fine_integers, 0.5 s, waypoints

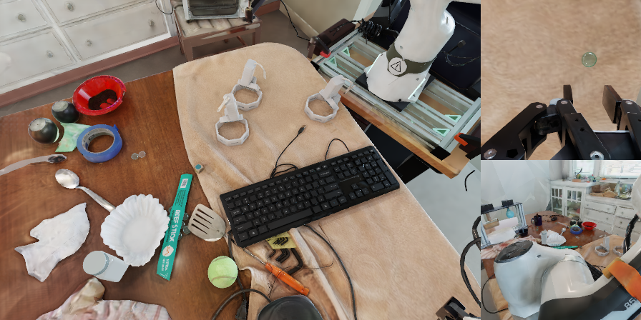R 510 438 64, -11 3 -99, 8 100 2, 36. Camera 772 128 638, -32 -34 -88, -74 67 1
50959,43838,6351,-1196,-30304,-346,3591

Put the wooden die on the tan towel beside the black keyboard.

55182,21775,8969,-209,-30699,-32,3575
